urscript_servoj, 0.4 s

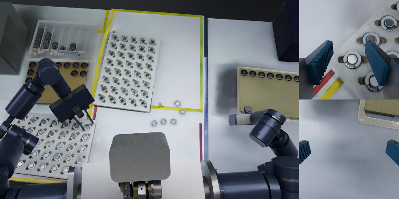R joints 120 -68 61 133 33 -129 -130, 308 -429 56, 29 0 -96, -2 -100 0, 91. L joints -130 -80 133 -89 -73 113 85, 331 233 51, -47 -33 -82, -57 82 -1, 40. Camera -47 -12 1155, 40 -2 -92, -6 -100 0
servoj([2.0923, -1.1877, 1.0629, 2.3128, 0.5791, -2.2460, -2.2773]) # right
rq_move(1) # right
servoj([-2.2775, -1.3899, 2.3200, -1.5583, -1.2823, 1.9713, 1.4841]) # left
rq_move(145) # left

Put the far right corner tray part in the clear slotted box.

servoj([2.0841, -1.1826, 1.0653, 2.3126, 0.5749, -2.2389, -2.2817]) # right
servoj([-2.2621, -1.3854, 2.3235, -1.5483, -1.2665, 1.9585, 1.5058]) # left
rq_move(147) # left
